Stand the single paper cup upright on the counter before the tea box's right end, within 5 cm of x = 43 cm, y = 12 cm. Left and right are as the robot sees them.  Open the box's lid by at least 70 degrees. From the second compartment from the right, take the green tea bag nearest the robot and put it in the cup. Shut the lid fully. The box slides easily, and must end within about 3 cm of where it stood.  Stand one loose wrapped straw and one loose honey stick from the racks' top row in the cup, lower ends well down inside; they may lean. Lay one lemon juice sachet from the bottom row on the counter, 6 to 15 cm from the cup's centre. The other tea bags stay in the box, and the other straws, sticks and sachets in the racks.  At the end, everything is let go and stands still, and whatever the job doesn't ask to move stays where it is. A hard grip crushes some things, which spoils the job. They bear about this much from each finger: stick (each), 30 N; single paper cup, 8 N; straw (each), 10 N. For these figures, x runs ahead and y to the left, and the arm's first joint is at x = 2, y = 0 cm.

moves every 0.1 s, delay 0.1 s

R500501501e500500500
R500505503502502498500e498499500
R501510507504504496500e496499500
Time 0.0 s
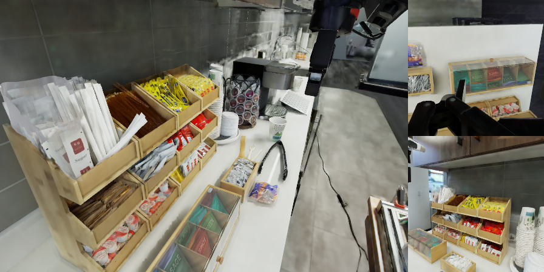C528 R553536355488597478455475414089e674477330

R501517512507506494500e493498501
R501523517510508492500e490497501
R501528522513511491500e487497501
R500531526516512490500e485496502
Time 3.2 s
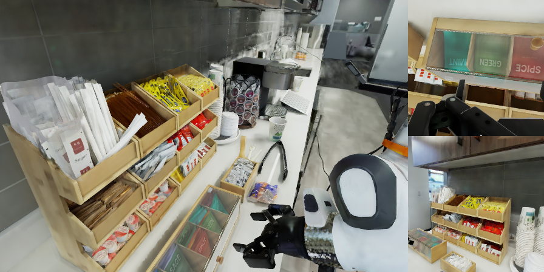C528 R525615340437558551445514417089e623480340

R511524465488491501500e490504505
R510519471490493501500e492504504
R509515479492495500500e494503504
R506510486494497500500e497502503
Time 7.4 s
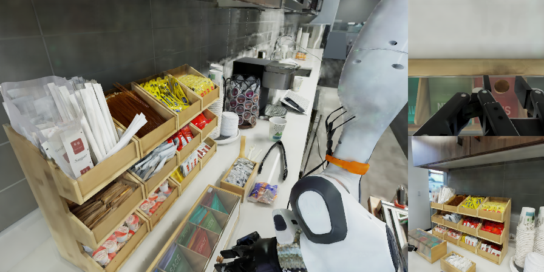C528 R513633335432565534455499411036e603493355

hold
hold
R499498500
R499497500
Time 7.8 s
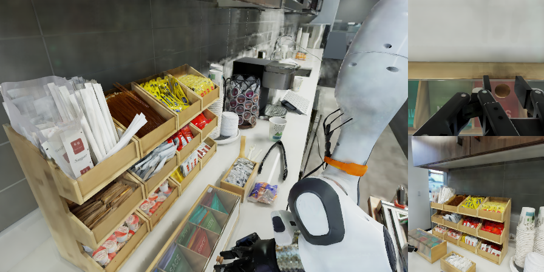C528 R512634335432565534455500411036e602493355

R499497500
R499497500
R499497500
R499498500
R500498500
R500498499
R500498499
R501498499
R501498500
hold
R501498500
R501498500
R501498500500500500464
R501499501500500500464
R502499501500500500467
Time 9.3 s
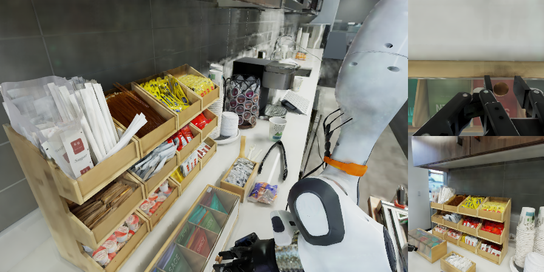C528 R512634335431564534455500410028e602493355

R502500500500500500477
R502501499500500500484
R502501499500500500484
R502501499500500500484
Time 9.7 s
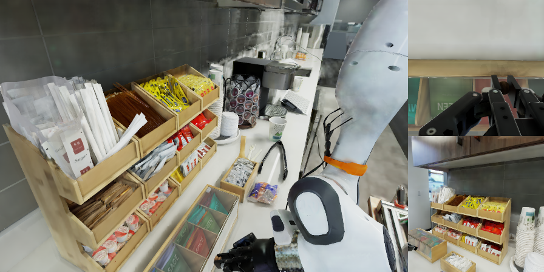C528 R512634335431564534455500411016e603493355

R502501499
R502501499
R502501499
R502501499
R507488497
R511475495
R512462494
R510451495
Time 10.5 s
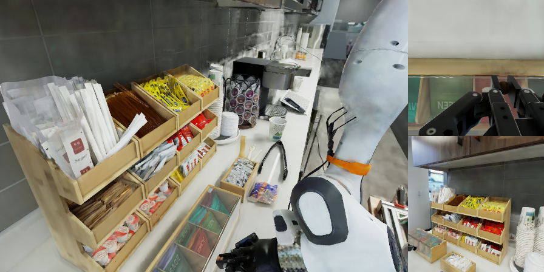C528 R514633334432565534455500411016e605491354

R504443498
R500440501
R496445504498499494490
R494452507494499487490
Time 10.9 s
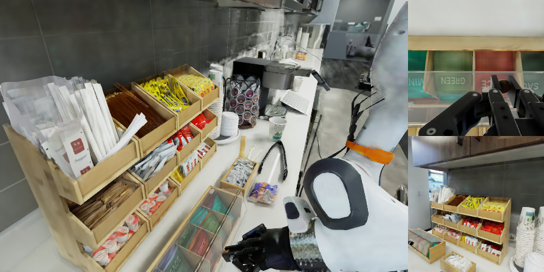C528 R516621332433566534454499411016e615484347

R490458509491498482490
R486461510490498480490
R483468510491497482490
R483474509492497486490
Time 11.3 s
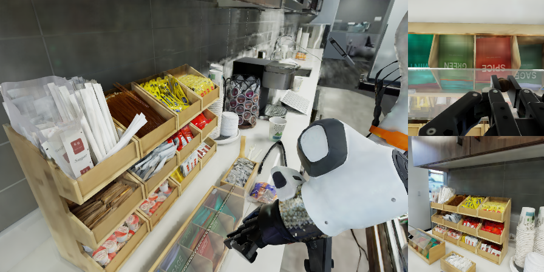C528 R516610332448580529453501412016e624479344

R482476509492497488490
R484480508493497491490
R482479509492497488490
R479477510491497485490
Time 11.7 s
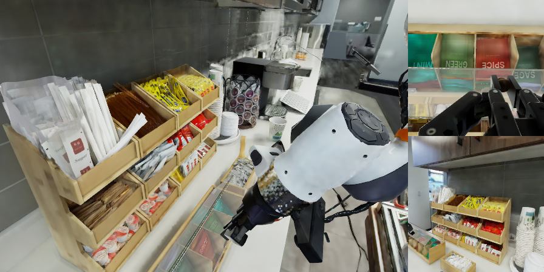C528 R515605333461589522453501412016e627478343

R475474512490497481490
R473473513489497479490
R470475513488497479490
R467479512486497478490
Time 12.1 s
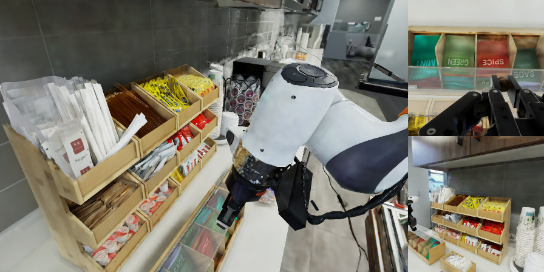C528 R512599336479597515453503412016e627478343

R465483511485498479490
R465486510485498481490
R466489509486499484490
R471493506488499490490
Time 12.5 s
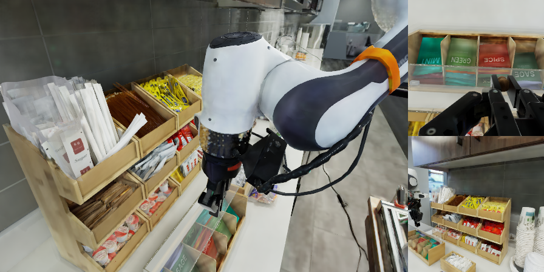C528 R508594339500600506455506411016e618483351

R474495505489499492490
R477496503490499492490
R478496503490499492490
R477496503490499492490
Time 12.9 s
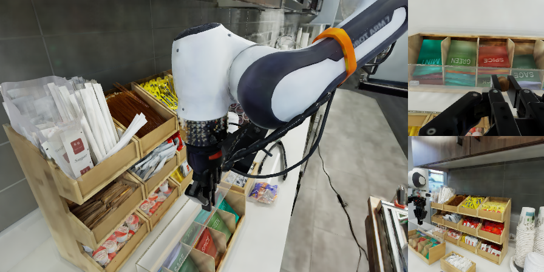C528 R505592340510600501455505411016e611488356

R476496505490500492490
R477497505491500493490
R479498506492500496490
R482499506493500498490
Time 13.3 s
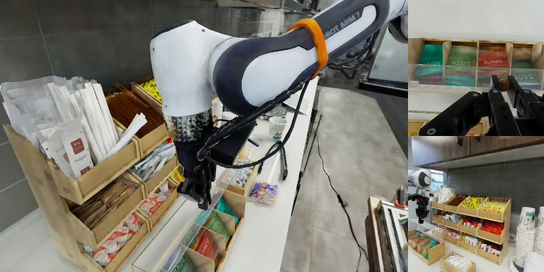C528 R503591340518598496456505411016e606492359

R484499506494500499490
R485500505495500500490
R486500505495500500490
R487500505496500501490
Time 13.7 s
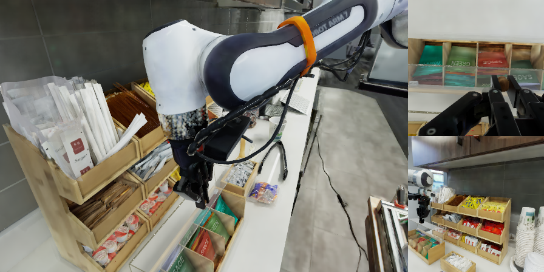C528 R501591341520598494456504410016e603494361

R489501504497500501490
R492501503
R496502502
R499502501
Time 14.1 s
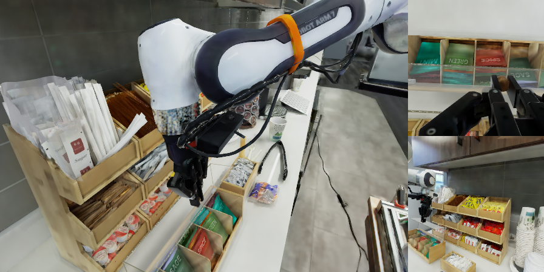C528 R498590342519598491456501410016e602496362

R501502500
R502503500
R502503500
R502503500500500500520
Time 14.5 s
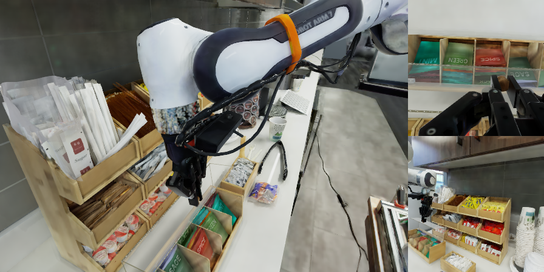C528 R498590342519598491456500410016e601497362

R502503500500500500520
R502503500500500500520
R501501500501500500512
R501498501
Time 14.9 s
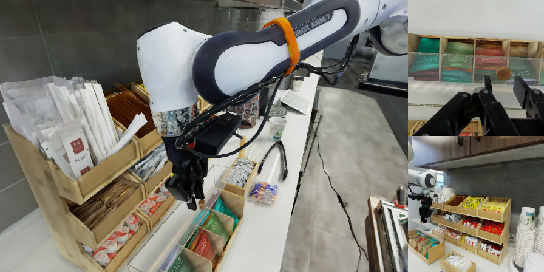C528 R498592341520597490456500410035e601497363

R500496501
R500496501
R501496502
R501496502
R502497502
R502498502
